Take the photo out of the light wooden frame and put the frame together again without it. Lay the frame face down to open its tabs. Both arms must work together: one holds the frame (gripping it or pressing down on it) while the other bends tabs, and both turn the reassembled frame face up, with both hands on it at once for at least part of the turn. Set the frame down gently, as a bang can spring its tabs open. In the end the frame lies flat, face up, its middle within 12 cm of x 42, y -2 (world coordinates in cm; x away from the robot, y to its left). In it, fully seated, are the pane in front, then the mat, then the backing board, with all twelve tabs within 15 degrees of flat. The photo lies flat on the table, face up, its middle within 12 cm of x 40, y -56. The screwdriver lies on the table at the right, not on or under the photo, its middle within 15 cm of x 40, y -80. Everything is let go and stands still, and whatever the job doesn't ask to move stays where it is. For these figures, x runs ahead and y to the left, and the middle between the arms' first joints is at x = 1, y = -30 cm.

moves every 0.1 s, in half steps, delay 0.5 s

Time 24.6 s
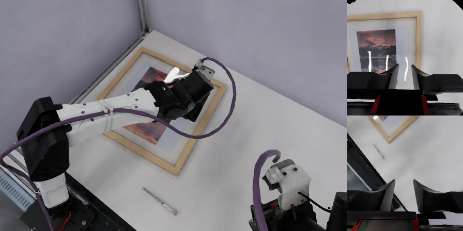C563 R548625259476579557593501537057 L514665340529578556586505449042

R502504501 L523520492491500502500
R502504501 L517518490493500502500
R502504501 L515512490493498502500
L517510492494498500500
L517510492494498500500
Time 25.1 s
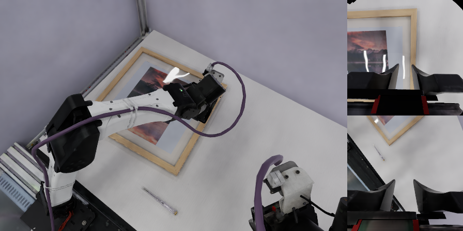C563 R547624260476577559593500537057 L522672341529580553586503449042

L515510492493500502500
L511508491495500503500
L507504489
L503500488
L501498490
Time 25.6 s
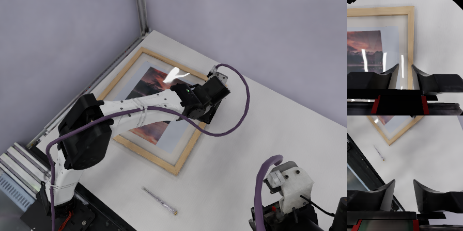C563 R547624260476577559593500537057 L525676342529581551586502449042

L501498490
L501498490
L502498492
L504498495
hold
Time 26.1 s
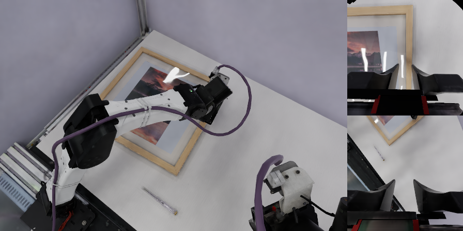C563 R547624260476577559593500537057 L526677342528582550586502449042

L498504499
L498504499
hold
hold
hold
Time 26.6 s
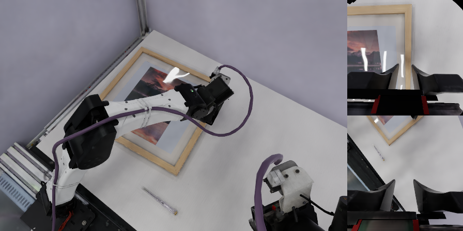C563 R548624260476577559593500537057 L526677340528582550586502449042

L505512495
L513524489498500499500
L513524489
L510518492
L509514498501500498500
L507514504501498498500
L507514504
L505520504
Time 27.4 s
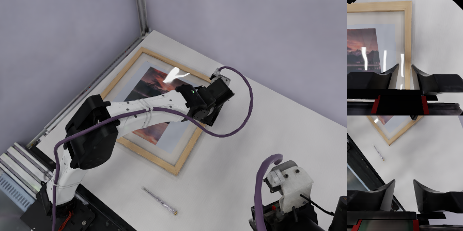C563 R548624260476577559593500537057 L527680339526584548586502449042

L507518506500500500500
L507508506
L507510506
L507508506
L507508506
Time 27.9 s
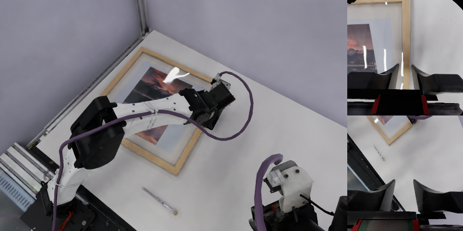C563 R548624260476577559593500537057 L527683338525585547586503449042

L507512506
L505516505501498498500
L503520503
L501520502499498502484
L501520502499498502484
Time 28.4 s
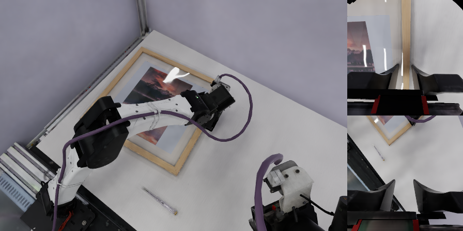C563 R548624260476577559593500537057 L527685338525585547586503449042

L501520502500500500488
L498520499
L499520498
L497520497
L493520496497500503483
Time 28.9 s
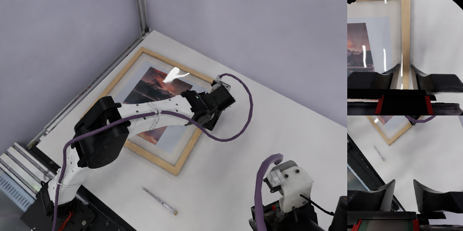C563 R548624260476577559593500537057 L528685339525584548586503450027

L493520496497500503483
L491520495496500505488
L491518495496500505489
L491518495496500505489
L491518495496500505489
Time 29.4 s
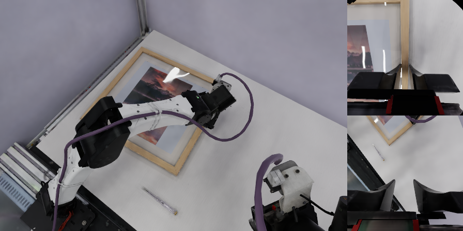C563 R548624260476577559593500537057 L529685340526583549586502450022

L491518495
L491518495
L491518495
L491518494
L491518495
L491518495
L491518494
L491518494
L491518495
L491518495
L491520494
L491520494496500505490
L491518494
L499498496496500499490
L505478495495500495490
R498494506500504515500 L510458492494500490490
R499488512502508530500 L514438487491500487490
R497482520503512542500 L520410479488500482490
R487472525507512550500 L526384472487500478490
R479470523510504540500 L528384481492498477490
R478460527514504541500 L532362480495498472490
R479456532518504542500 L534344474498500470490
R483460531516504533500 L531352477500500471490
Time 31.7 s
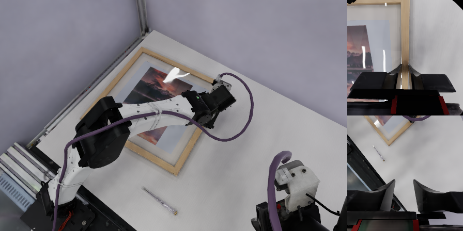C563 R550625260474577559595508531057 L529685338526585546586501449021

R484464527515500523500 L527358485504500472490
R482470520513496514500 L523370492507500475490
R485468525515498523500 L524348488506500471490
R489468524515498521500 L525348490506498471490
R490472522514498518500 L525350492507498469490
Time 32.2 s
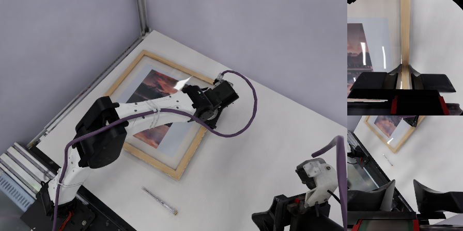C563 R550624262463569562593530522057 L531680334529588538586494449021

R489476518511496511500 L522358496508498471490
R488472522513500522500 L525338486507500467490
R488474520513500520500 L526342488509500467490
R491478518512498516500 L523346492508498469490
R490484514509496511500 L522352496510498470490
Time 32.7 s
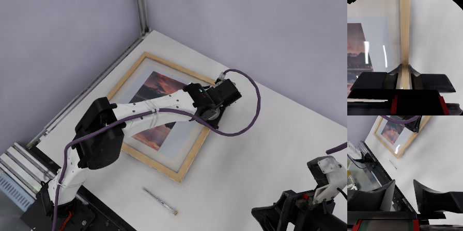C563 R550622264459565564591537520057 L532677332530588536586491449021

R489488511508494508500 L521362499512498472490
R489482518509498521500 L524340490509500467490
R489484518509498519500 L524340490509500467490
R492486514508498517500 L521348491509500467490
R491484516508502523500 L519342484507502467490
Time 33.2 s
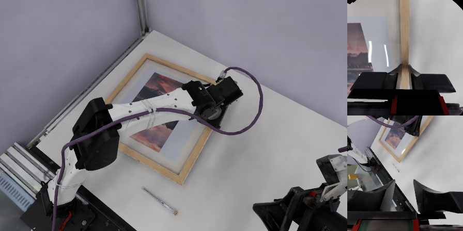C563 R549620265457561567589543518057 L533674330533588533585488449021

R492484512507502521500 L512362493510500472490
R495482519509506529500 L514348487507502469490
R494480515508502523500 L511358489508502471490
R493476519510504532500 L514340479505504466490
R492476514510502524500 L511354484508502469490
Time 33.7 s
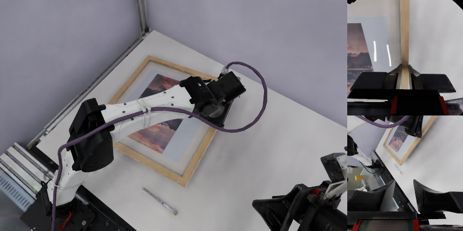C563 R549619267453556568585549518057 L535666327539587531584481449021

R492482512508500517500 L508366488509502474490
R492476514510502524500 L507354483507504469490
R493470519512506532500 L506338477504504464490
R494474515511504528500 L503346480505504466490
R494472509512502518500 L502356486508502469490
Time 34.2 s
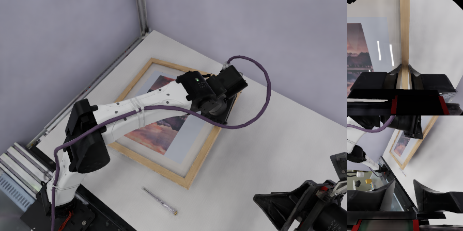C563 R549619269450548572578562513057 L537658324544586527582473450021

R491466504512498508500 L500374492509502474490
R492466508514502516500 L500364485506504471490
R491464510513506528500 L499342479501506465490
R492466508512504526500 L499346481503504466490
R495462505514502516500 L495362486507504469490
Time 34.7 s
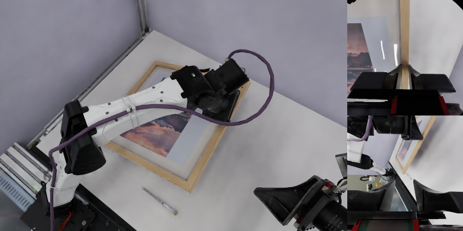C563 R550619272447540575568573509057 L538649320551583523580465450021

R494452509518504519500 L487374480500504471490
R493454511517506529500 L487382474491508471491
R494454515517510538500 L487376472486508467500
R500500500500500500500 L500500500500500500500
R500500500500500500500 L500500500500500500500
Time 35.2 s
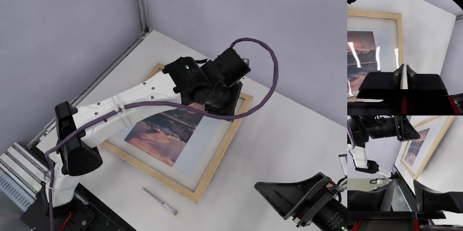C563 R550618274446533578559581506057 L540637318559578522575457450009

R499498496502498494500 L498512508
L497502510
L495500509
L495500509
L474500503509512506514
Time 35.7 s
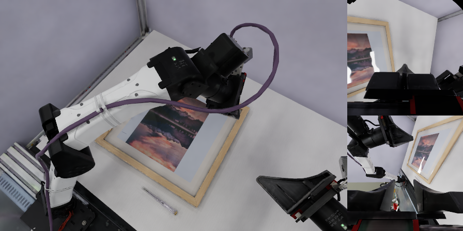C563 R549619275446526580548588503057 L541629315566574516570448450000

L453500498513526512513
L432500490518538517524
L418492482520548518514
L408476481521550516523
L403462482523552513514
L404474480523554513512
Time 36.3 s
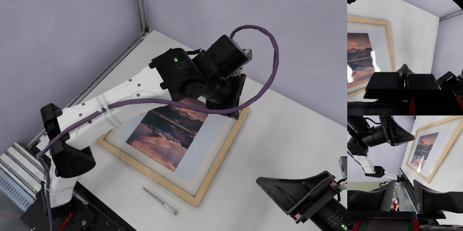C563 R549619275446526580548588503057 L540631314565575515570450448012

L405498476523556515500
L407524477521556516500
L410538480521556516500
L415540483521556514500
L421536487522558510500
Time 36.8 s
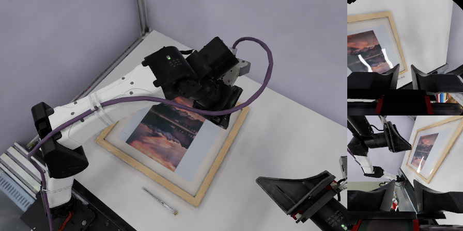C563 R549619275446526580548587504057 L527634311557582505557465425039

L428530491523558506500
L430530491524558504500
R501524513497508495500 L436530493522554504500
R503552528493516494500 L439528494522552504500
R504562532491518494500 L452516499518542501500
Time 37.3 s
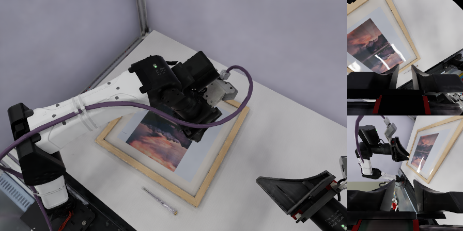C563 R549619275446526580548587504057 L511645307544590496538477410040

R503570542489524493505 L452518499518542501500
R507572550492526492505 L451522499520542503500
R510566548492526492500 L452520499518536503500
R510574553491528494500 L451524499519538505500
R515580558489532493500 L451526499519540505500
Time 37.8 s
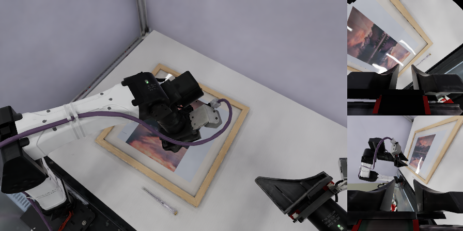C563 R550625276451530582551586499058 L498656304534594491509487401040

R512574553491528494500 L452522499517536505500
R512580553489530493506 L451524499519538507500
R516578556491532494506 L451526499519540507500
R513568551493530494500 L455524498517538507500
R510574555493528494500 L448528492517540507500
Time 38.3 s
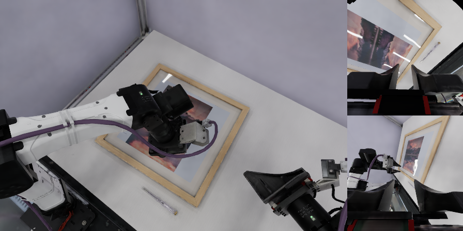C563 R550636281463535586555583490062 L490663303528596491492493401040

R507576556493528494500 L446530492519542507500
R504566553495524495500 L449524490517538507500
R496570553495522496500 L447524490516540509500
R494564552499518498500 L450524493517540507500
R492560552501516498500 L444526491516538509500
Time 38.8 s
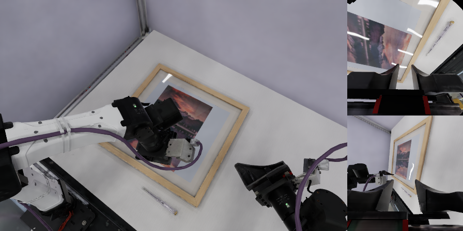C563 R550650288476543587557579476068 L481670302519598493474498404040

R495544540500512500500 L460514495513530506500
R497534534500512500500 L481500501510520503500
R495526532502512499500 L495494505506514500500
R493528533502510499500 L495494503504510499500
R491530533500508500500 L492494500502508501500
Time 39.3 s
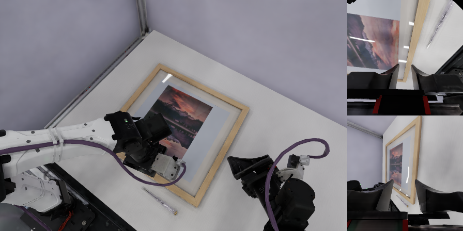C563 R548663295485547587557576469068 L471678299512599496455502411040

R494526529500508500500 L490494497502508501500
R496518528502508501500 L490494497502506501500
R494512529504508501500 L491496495
R493512531504506501500 L493498496
R493514531502506501500 L493502496
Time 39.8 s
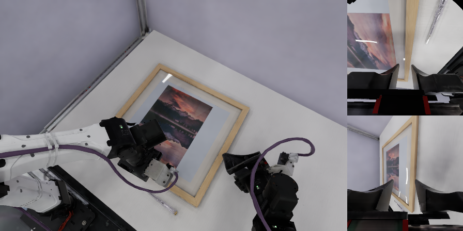C563 R547669298489548587557575466068 L470678299511599499449505414040

R495510528502506501500 L493504496
R497500526504506501500 L495502496
R499492527506504502500 L497502497
R499490525506504502500
R499492525504504501500
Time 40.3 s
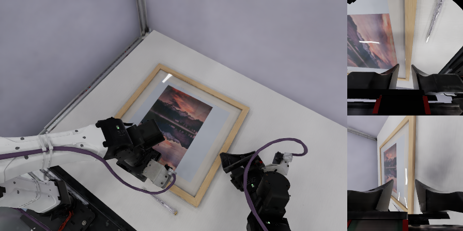C563 R546673300491549587557574464068 L469677300512599500446507416040

R499494525
R499494520
R498496514
R498498506
hold
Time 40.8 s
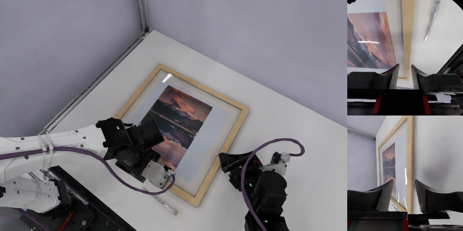C563 R546674301492549587556574464068 L468678299511599499446506416040

hold
hold
hold
R484512500502500501500 L504510495497500503500
R471522500503500503500 L506518491495498505500
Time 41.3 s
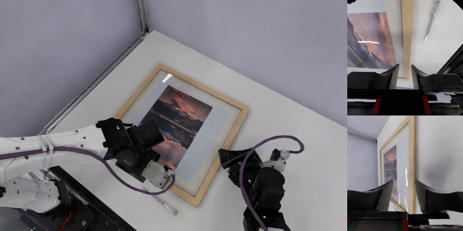C563 R546673303493548588555575464068 L468678299511599499446506416040

R469524498 L506520491493498504500
R481522493 L506518493495498503500
R497518487 L507510498
R504520485 L509516498496498501500
R505528483494500500500 L509524498495496505500
R503538480492500500500 L509530498493496504500
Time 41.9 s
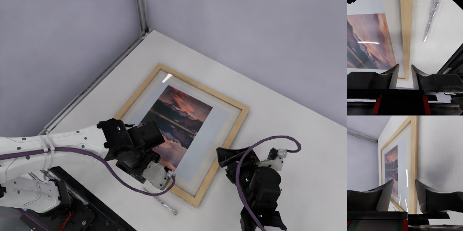C563 R542674305491545589555576466068 L468679298509600498445503416041

R501546480489500501500 L509528498493496504500
R503542480491500502500 L510518501
R503538480492500500500 L510516501
R503538480492500500500 L508516500496498501500
R502538478492498500500 L508514500
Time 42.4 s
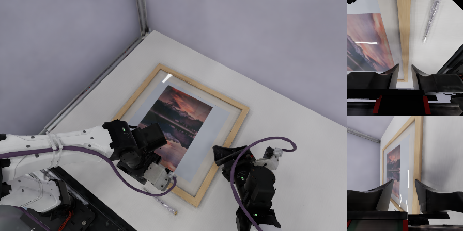C563 R542674306492544590555577467068 L468682298506600497446500416040

R502542478489498501500 L507516498496496501500
R501544475487498501500 L508516500496496501500
R499548475487498501500 L508516500496496501500
R499550473487498501500 L506520500493498502500
R499548473487498503500 L508516500
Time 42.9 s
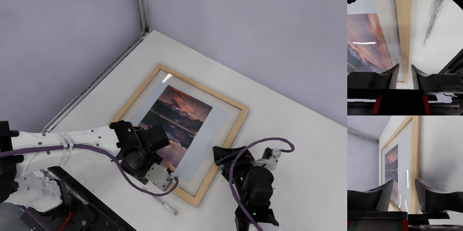C563 R542676306493544590555577467068 L468684298504600496446498416041

R498548470485496502500 L508512500
R496546470485496502500 L509512498
R496546470485496502500 L508512500
R496546470485496502500 L508512500496498499485
R496546470485496502500 L508512500496498499485
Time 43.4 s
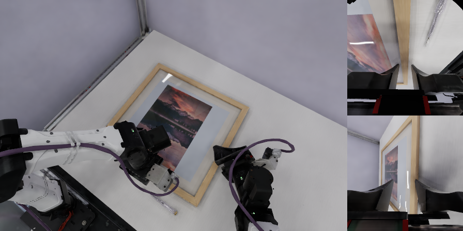C563 R543677307494542590555577468067 L468685298502600495446497416041

R496546470483496502500 L507510496494498498489
R496534478485496502500 L504510493492498500500
R497516487492498500500 L504510493494498500500
R497516487492498500500 L505510491494498500500
R497516489492498500500 L505510491494498498481
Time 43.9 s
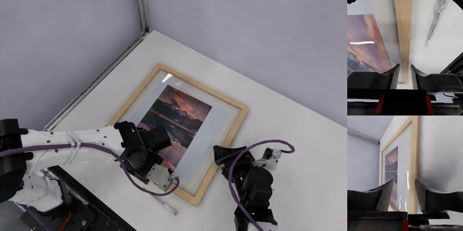C563 R542678306493543590555577468067 L469685299503600496446499416029

R497514489492498500500 L504510493494498498481
R497514489492498500500 L505510495494498498485
R499516489492500500500 L507506498494500498489
R499514489492500500500 L507506498494500498489
R501512490492500500500 L507506496494500498489
